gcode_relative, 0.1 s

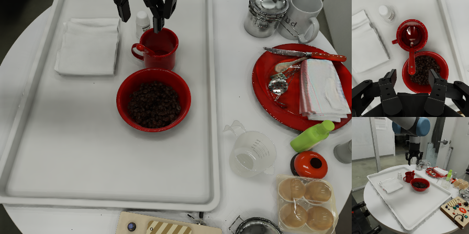R 613 51 213, 0 -1 -100, 89 -46 0, 55. Camera 644 -316 560, 5 44 -90, 100 -6 2

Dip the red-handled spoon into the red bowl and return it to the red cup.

M2
